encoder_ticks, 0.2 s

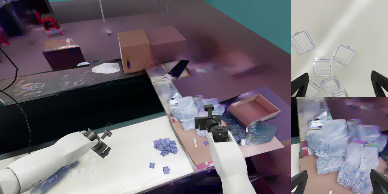R joints 6 -8 0 98 1 -40 0, 597 -281 260, 79 -7 -60, 2 -99 14, 89. L joints 30 51 -71 -77 52 50 5, 472 330 78, 6 -5 -100, -56 -83 1, 89. Torso joints -30. Base. Camera 161 59 980, 63 0 -77, 0 -100 0
2115,1957,2051,3162,2055,1597,2049,89,2389,2627,1236,1168,2642,2615,2105,89,-30,0,0,2048

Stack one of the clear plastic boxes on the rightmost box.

2115,1957,2051,3162,2055,1597,2049,89,2403,2646,1208,1176,2662,2619,2105,89,-30,0,0,2048
